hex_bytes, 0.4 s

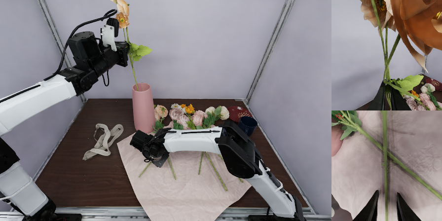R -46 646 427, -8 89 44, 80 32 -51, 34. L -147 193 621, 44 -13 89, 90 11 -42, 9. Camera 667, 0 64 77, 100 -1 0

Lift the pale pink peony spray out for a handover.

800800800800800800A395858798757E370A825FFF
